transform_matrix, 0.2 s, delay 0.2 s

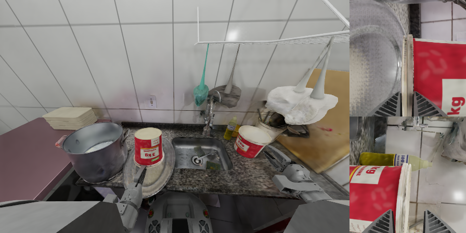R 250 -502 309, 100 -4 -6, 7 5 100, 40. L 176 193 253, 96 -4 -29, 28 -5 96, 14. Base. Camera -111 26 774, 84 0 -54, 0 -100 -1
right matrix: 0.039 0.066 0.997 0.250 0.998 0.055 -0.043 -0.502 -0.057 0.996 -0.064 0.309; gripper: 0.040
left matrix: 0.055 0.284 0.957 0.176 0.998 -0.047 -0.043 0.193 0.032 0.958 -0.286 0.253; gripper: 0.014
base: 0.000 0.000 0.000

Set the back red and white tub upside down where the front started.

right matrix: 0.061 0.035 0.998 0.256 0.998 0.025 -0.062 -0.508 -0.027 0.999 -0.034 0.302; gripper: 0.042
left matrix: 0.053 0.291 0.955 0.177 0.999 -0.022 -0.049 0.201 0.007 0.956 -0.292 0.229; gripper: 0.000
